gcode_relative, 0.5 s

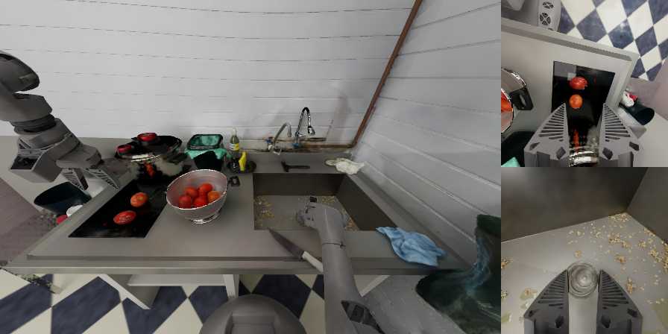R 580 -301 -178, 57 -23 -79, -37 -93 0, 73. L 420 537 192, 25 18 -95, -20 97 13, 84. Base. Camera 48 25 514, 84 -1 -54, 0 -100 1

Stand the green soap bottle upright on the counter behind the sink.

T1 G91 G1 X-2.8 Y0.9 Z21.7 A0.1 B-0.5 C0.0 S75.1
T2 G91 G1 X0.0 Y0.0 Z0.0 A0.0 B0.0 C0.0 S84.6
